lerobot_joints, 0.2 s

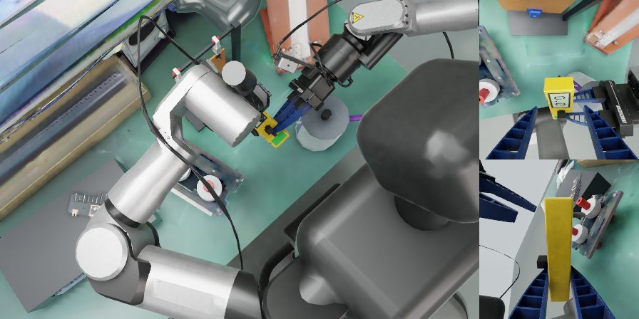R joints -31 -64 54 -104 36 -43 45, 266 -24 231, -3 95 -31, 51 -25 -82, 26. L joints -76 51 -52 -119 87 85 7, 313 13 306, 5 -32 -95, 1 -95 32, 63. Camera 124 212 1202, 14 -13 -98, -67 -74 0
{"right_j1.pos": -31.1, "right_j2.pos": -64.1, "right_j3.pos": 54.4, "right_j4.pos": -103.8, "right_j5.pos": 36.5, "right_j6.pos": -43.4, "right_j7.pos": 45.2, "right_grip.pos": 25, "left_j1.pos": -75.5, "left_j2.pos": 50.7, "left_j3.pos": -51.7, "left_j4.pos": -118.5, "left_j5.pos": 86.8, "left_j6.pos": 84.8, "left_j7.pos": 6.9, "left_grip.pos": 62}

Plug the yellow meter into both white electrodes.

{"right_j1.pos": -31.1, "right_j2.pos": -64.2, "right_j3.pos": 54.4, "right_j4.pos": -103.8, "right_j5.pos": 36.4, "right_j6.pos": -43.4, "right_j7.pos": 45.2, "right_grip.pos": 0, "left_j1.pos": -73.4, "left_j2.pos": 48.7, "left_j3.pos": -54.4, "left_j4.pos": -117.6, "left_j5.pos": 83.0, "left_j6.pos": 82.7, "left_j7.pos": 6.7, "left_grip.pos": 62}
